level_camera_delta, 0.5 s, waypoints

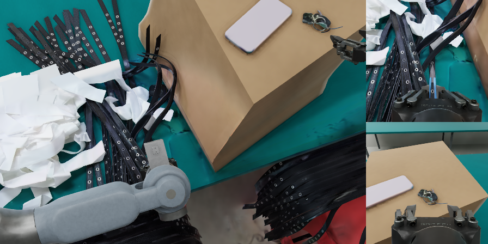R 350 687 529, -18 58 80, 98 1 21, 63. L -73 1026 360, -14 87 48, 96 -1 28, 15. Camera 1125, 0 90 43, 100 0 0

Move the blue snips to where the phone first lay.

R500500500500500500501 L570566532500497501496
